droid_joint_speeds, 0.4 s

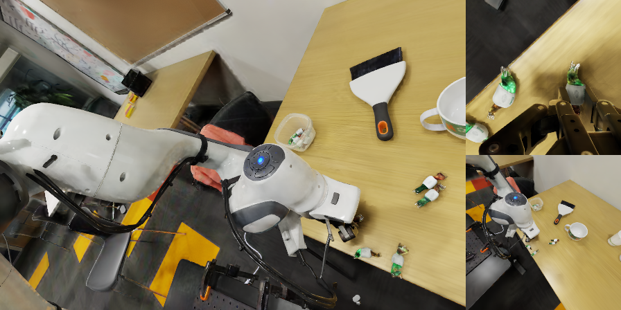R joints -14 34 -13 -136 34 169 -3, 393 -256 14, 0 -1 -100, 84 55 0, 20. Camera 239 -514 631, 37 72 -59, 26 -69 -67

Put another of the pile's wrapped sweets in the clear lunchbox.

[0.33, -0.31, -0.29, -0.13, -0.17, -0.20, 0.12, 1.00]
